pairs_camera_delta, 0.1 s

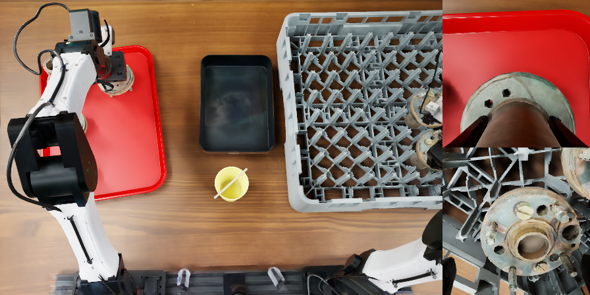R 481 3 792, 2 27 96, 74 -65 17, 95. L -275 -192 940, -3 -9 100, 99 -11 2, 46. Camera 909, 0 -30 -95

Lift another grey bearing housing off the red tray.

R: position x=+10 y=-16 z=-20 rotation rx=+4.3 ry=+4.2 rz=-1.4 | L: position x=+0 y=-14 z=-27 rotation rx=+3.7 ry=-0.2 rz=+0.1 grip=-46
